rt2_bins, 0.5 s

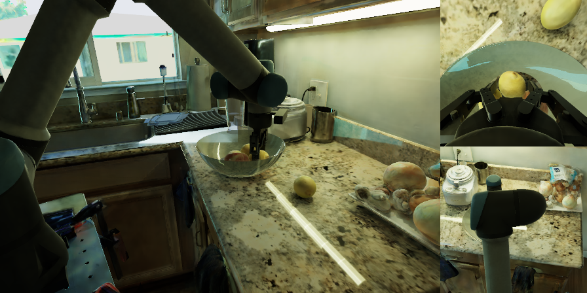R 643 94 57, 0 0 -100, -84 -55 0, 75. Camera 113 -478 403, 51 78 -37, 82 -56 -4

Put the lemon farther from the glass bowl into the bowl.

0 106 125 206 128 129 128 0
